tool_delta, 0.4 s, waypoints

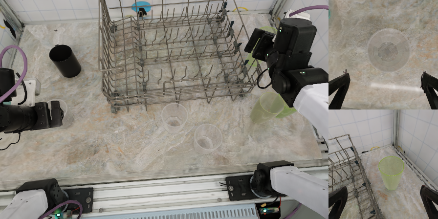R 312 456 446, 26 41 87, 94 8 -32, 96. L -344 549 245, -8 90 42, 99 1 16, 96. Camera 686, 0 90 44, 100 0 0

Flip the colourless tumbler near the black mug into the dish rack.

R500500500 L497504499498497503500
